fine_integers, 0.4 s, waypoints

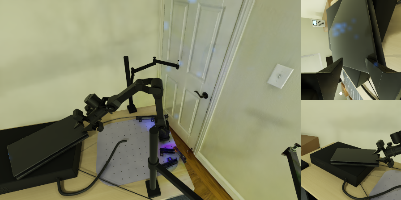R 471 -30 140, 82 14 -55, -54 -12 -83, 46. Camera 181 561 771, -13 -77 -63, -99 17 0
47079,-3032,13959,-17597,14439,-8030,4646

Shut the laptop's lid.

47008,-3062,12222,-17343,14688,-7807,4635
